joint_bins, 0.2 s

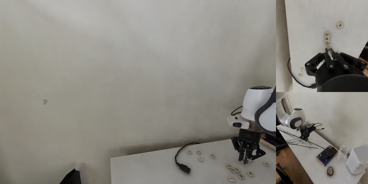R joints -23 41 3 -133 -30 174 -82, 450 -119 29, -1 -1 -100, -100 -4 1, 17. Camera 121 527 529, 89 -34 -30, -36 -93 -1

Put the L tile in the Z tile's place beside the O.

127 128 128 128 127 128 129 0
